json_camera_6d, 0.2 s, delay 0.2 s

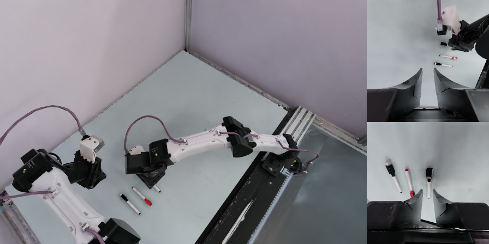R -127 243 796, -33 47 82, 63 -53 56, 29. L -287 175 684, 38 -5 92, 87 36 -34, 29. Camera 834, 0 -51 -86
{"right": {"position": [-0.127, 0.243, 0.796], "rotation": [-0.703, -0.700, 0.126, 0.633, -0.534, 0.561], "gripper": 0.029}, "left": {"position": [-0.287, 0.175, 0.684], "rotation": [0.313, -0.933, -0.175, 0.871, 0.356, -0.338], "gripper": 0.029}}

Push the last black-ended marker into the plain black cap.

{"right": {"position": [-0.115, 0.222, 0.766], "rotation": [-0.704, -0.700, 0.122, 0.634, -0.541, 0.553], "gripper": 0.030}, "left": {"position": [-0.287, 0.175, 0.684], "rotation": [0.314, -0.933, -0.175, 0.871, 0.356, -0.337], "gripper": 0.029}}
